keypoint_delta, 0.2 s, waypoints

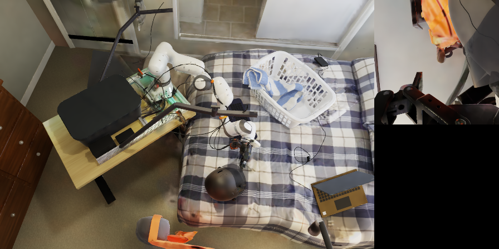R 351 1534 479, -27 0 -96, 0 100 -1, 84. Camera 1642, 0 88 47, 100 0 0

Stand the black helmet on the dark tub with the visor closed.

R499499500498497500499506502
